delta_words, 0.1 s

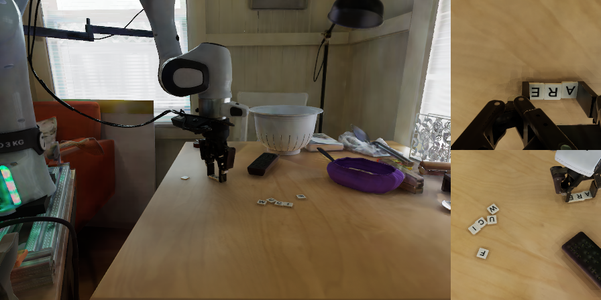R -27 279 748, 0 100 1, -60 -1 80, 55. Camera 291, 0 26 96, 100 1 0

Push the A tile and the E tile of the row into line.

R right 1 away 2 cw 10 close 1
